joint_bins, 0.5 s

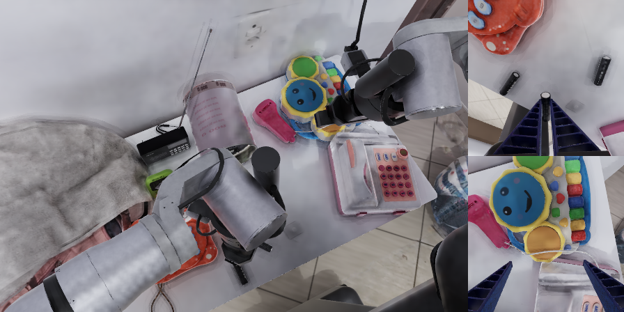R joints -96 -66 67 -114 -87 87 -5, 398 -159 97, 31 -4 -95, -21 -98 -3, 103. L joints 74 147 95 -127 111 73 -26, 253 127 63, -7 -6 -100, 65 -76 0, 13. Camera 186 199 746, 33 -15 -93, -42 -91 0

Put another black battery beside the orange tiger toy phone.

128 128 128 128 128 128 128 255 126 110 136 120 139 142 172 0
